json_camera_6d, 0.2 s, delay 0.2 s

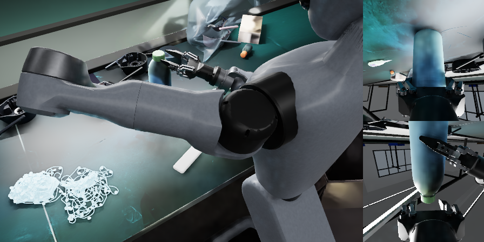R -53 -219 1036, -93 -36 -6, -22 70 -68, 58. L -75 -127 1151, 21 -33 92, -97 -16 17, 80. Camera 849, 0 -70 -71
{"right": {"position": [-0.053, -0.219, 1.036], "rotation": [-0.288, 0.620, 0.729, -0.224, 0.697, -0.681], "gripper": 0.058}, "left": {"position": [-0.075, -0.127, 1.151], "rotation": [-0.094, 0.930, 0.356, -0.973, -0.162, 0.166], "gripper": 0.080}}

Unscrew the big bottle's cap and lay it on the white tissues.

{"right": {"position": [-0.067, -0.221, 1.038], "rotation": [-0.287, 0.622, 0.729, -0.224, 0.696, -0.682], "gripper": 0.058}, "left": {"position": [-0.075, -0.127, 1.151], "rotation": [-0.095, 0.930, 0.356, -0.972, -0.163, 0.167], "gripper": 0.040}}
